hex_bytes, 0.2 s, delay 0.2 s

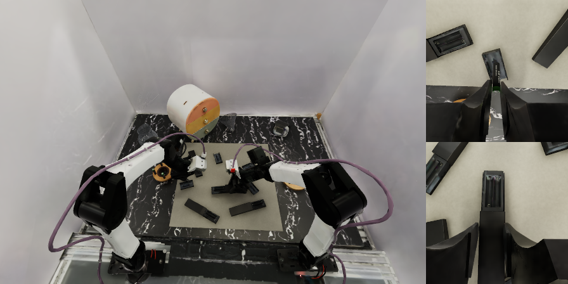R 55 770 356, -84 53 -7, -5 5 100, 34. L -143 733 386, 44 90 -1, 1 -1 -100, 10. Camera 817, -2 78 62, 100 3 0

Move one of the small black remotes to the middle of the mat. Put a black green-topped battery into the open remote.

7C17FD83D80C8097FECC18878A18C37FE9C47F7FFF
